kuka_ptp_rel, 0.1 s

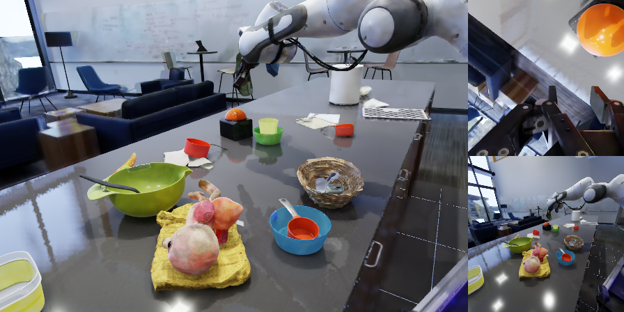R joints 5 47 -12 -64 17 155 -58, 925 -45 233, 70 -5 -71, -50 67 -54, 37. Camera -28 686 399, 75 -55 -37, -60 -80 -4

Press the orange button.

PTP_REL {A1 -0.20, A2 -0.23, A3 0.27, A4 -0.19, A5 0.13, A6 0.06, A7 -0.48}
GRIP(77.7)
